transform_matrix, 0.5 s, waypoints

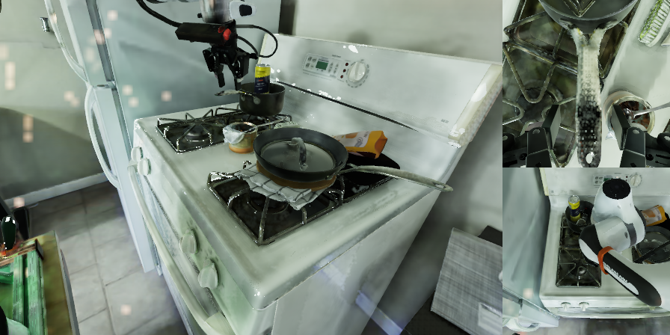R 632 248 164, 22 7 -97, 34 -94 1, 56. Camera 231 -365 341, 53 66 -53, 79 -61 4
matrix: 0.915 0.339 0.220 0.632 0.331 -0.941 0.074 0.248 0.232 0.005 -0.973 0.164; gripper: 0.056

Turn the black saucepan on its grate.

matrix: 0.913 0.338 0.229 0.635 0.329 -0.941 0.077 0.248 0.242 0.005 -0.970 0.146
